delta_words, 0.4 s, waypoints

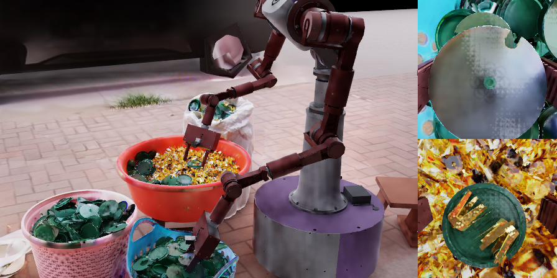R -69 861 2059, -31 89 -35, -85 -9 53, 91. L -67 938 1369, -50 87 -5, -10 0 100, 76. Camera 1284, 0 34 94, 100 0 0

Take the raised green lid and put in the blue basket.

R left 1 down 7 away 1 tipright 1 open 1 L down 2 close 13
